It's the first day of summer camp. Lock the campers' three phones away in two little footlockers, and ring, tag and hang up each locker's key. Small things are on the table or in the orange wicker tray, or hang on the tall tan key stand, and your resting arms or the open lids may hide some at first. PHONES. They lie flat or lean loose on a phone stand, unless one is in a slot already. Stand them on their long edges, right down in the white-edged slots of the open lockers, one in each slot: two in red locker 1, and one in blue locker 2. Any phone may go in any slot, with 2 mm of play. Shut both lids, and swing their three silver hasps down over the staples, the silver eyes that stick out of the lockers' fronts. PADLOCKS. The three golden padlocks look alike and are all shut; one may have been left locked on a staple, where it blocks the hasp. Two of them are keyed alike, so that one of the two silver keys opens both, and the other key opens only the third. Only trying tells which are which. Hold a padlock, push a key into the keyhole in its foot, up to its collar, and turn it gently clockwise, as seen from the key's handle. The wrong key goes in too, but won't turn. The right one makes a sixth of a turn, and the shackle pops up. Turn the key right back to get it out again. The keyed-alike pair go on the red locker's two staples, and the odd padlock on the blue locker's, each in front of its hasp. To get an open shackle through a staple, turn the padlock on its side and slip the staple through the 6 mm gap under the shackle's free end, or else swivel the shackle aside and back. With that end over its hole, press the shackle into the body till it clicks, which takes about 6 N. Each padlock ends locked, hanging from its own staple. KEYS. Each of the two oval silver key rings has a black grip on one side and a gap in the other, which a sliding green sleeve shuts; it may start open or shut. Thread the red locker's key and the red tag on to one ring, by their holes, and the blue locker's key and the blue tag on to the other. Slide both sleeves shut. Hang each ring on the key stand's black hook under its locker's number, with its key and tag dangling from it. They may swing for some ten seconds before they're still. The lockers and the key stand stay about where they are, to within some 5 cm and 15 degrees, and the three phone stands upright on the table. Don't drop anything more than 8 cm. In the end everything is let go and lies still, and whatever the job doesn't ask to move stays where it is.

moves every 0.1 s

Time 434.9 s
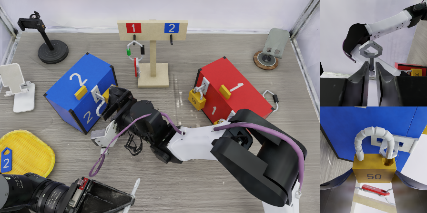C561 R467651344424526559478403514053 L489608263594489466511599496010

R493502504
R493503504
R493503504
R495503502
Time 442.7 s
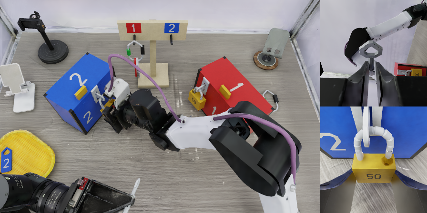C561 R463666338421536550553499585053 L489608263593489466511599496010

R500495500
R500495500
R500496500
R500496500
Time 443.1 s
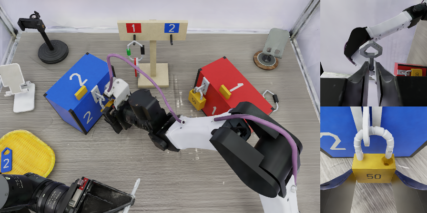C561 R464666338422537551554499584053 L489608263593489466511599496010

R499495501
R499496501
R499496501
R499496500
R499496501
R499496501
R499496500
R499497500
R499497500
hold
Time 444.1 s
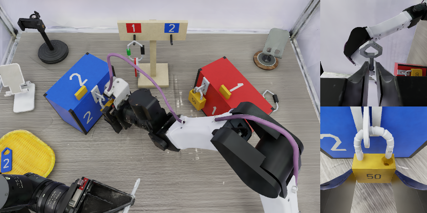C561 R464665338422537551554499584053 L489608263593489466511599496010

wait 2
R499497500
R499495501
R498493501
R498490501
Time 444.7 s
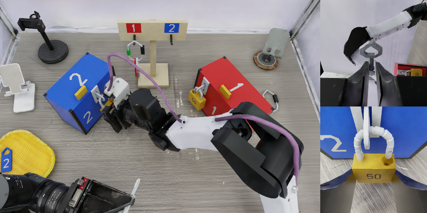C561 R464665338422536551554499584053 L489608263593489466511599496010

R497486501
R496482502
R495478503
R493473504
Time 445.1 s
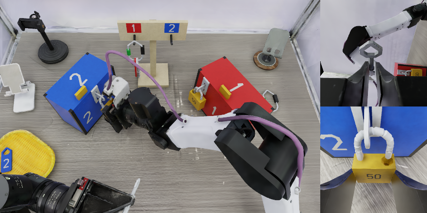C561 R464664338423539550554500584053 L489608263593489466511599496010

R493470505
R492467505502500503490
R492468506503500504490
R491469506504500505490
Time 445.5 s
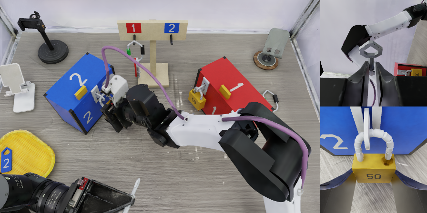C561 R465664337424543549554500584053 L489608263593489466511599496010

R491469507505500506490
R490469507505500507490
R490469507505500507490
R490469507505500507490
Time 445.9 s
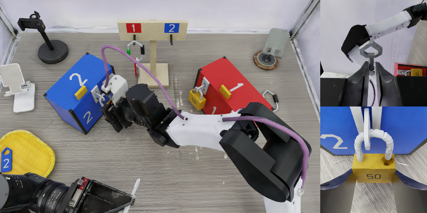C561 R465663337424543549554500584053 L489608263593489466511599496010

R490469507505500507490
R491471506505500507490
R493475505505500506490
R494480504504500505490
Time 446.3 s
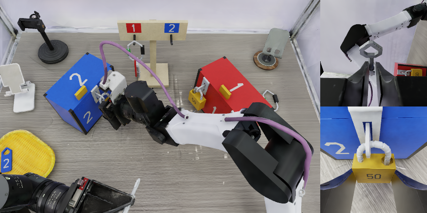C561 R464660338424542550555500584054 L489608263593489466511599496010

R495484503504500505490
R495484503504500505490
R496490503504499505490
R497496502503500504490
R498501501503499504490
R499507501503500504490
R500511501503499504490
